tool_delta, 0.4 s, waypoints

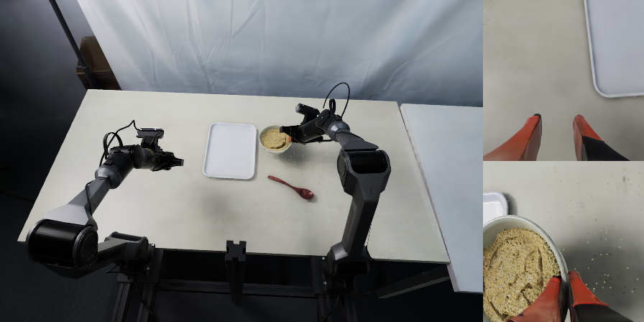R 193 849 635, -34 87 36, 93 37 1, 6. L -231 777 490, 19 86 48, 98 -12 -17, 25. Camera 931, 1 85 53, 100 -1 0

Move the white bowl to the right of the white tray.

R488509529504496499494 L551541589469456482499
